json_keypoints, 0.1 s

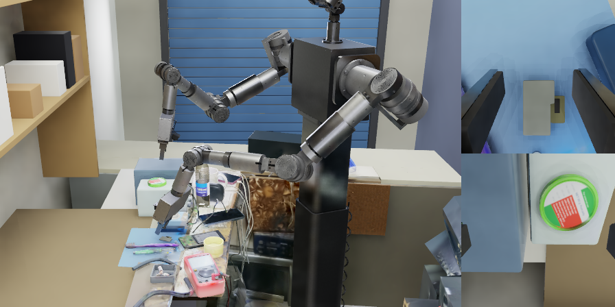R 570 -223 227, 14 -6 -99, 34 94 -1, 80. L 643 26 42, 31 -27 -91, -67 -74 0, 38. Camera 990 1676 927, -32 -88 -34, -94 34 0
{"right": {"points": [553.2, -215.7, 345.9, 553.5, -269.4, 227.6, 587.4, -175.8, 227.0]}, "left": {"points": [606.6, 58.5, 151.7, 623.9, 4.2, 42.1, 662.9, 47.1, 42.4]}}

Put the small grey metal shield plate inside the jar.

{"right": {"points": [553.2, -215.7, 345.8, 553.4, -269.7, 227.6, 587.5, -175.6, 227.0]}, "left": {"points": [606.2, 57.5, 147.7, 623.7, 4.0, 38.0, 662.0, 46.0, 38.3]}}
